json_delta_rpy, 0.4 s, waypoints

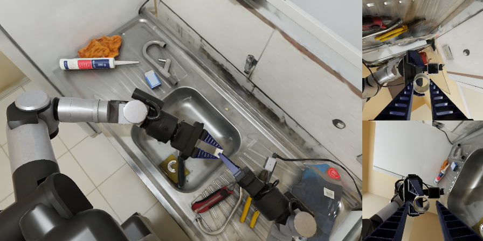R 406 77 178, 1 99 12, 31 11 -94, 51. L 401 89 181, 44 -84 -32, 88 33 33, 29. Camera 197 30 925, 24 27 -93, 75 -67 0

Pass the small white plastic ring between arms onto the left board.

{"right": {"position": {"x": -11.6, "y": -81.4, "z": -8.8}, "rotation": {"roll": -22.0, "pitch": -2.4, "yaw": -3.7}, "grip": 0.29}, "left": {"position": {"x": -27.0, "y": 138.2, "z": -17.8}, "rotation": {"roll": 23.6, "pitch": 2.0, "yaw": -8.0}, "grip": 0.23}}
